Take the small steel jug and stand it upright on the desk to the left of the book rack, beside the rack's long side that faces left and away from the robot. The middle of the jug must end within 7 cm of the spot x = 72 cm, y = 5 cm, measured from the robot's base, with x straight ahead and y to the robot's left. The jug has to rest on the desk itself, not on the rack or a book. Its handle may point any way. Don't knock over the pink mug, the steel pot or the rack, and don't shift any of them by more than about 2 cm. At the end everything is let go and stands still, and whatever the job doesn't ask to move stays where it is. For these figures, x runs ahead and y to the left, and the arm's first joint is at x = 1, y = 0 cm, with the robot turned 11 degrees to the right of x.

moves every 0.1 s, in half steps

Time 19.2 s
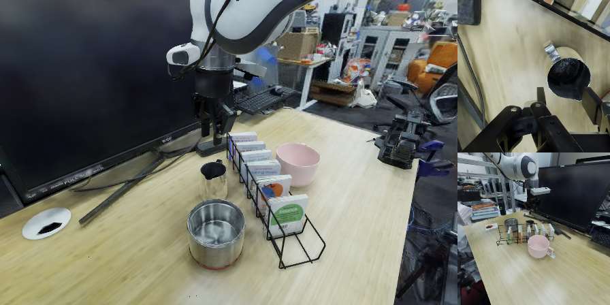C533 R492570369497600504566505425044e598472314

R496504502
R496502502
R496502502
R496502502
R496502502
R496502502
R496502502
R496502502
R496502502
R496502502
R496502502
R494502501
R496502502
R494502503
R494502503
R494500503
R494500501
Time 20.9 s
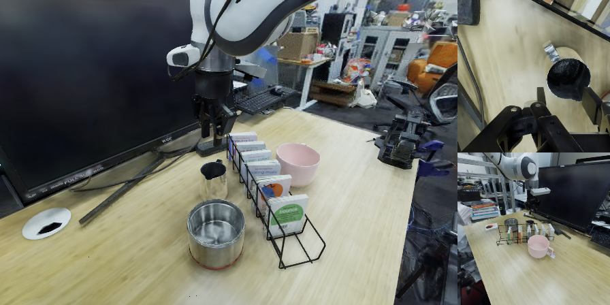C533 R492571369497600504566505425044e598473314

done
